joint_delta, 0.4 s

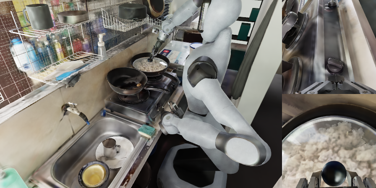R joints -79 -69 18 112 131 -17 -26, 474 -298 397, 38 18 -91, 43 -91 0, 46. L joints 128 -49 -46 -137 36 -27 19, 212 91 249, 47 -77 -44, -65 3 -76, 0. Camera -82 953 998, 37 -73 -57, -89 -46 0

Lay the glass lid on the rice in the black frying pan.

R498500500500501500502519
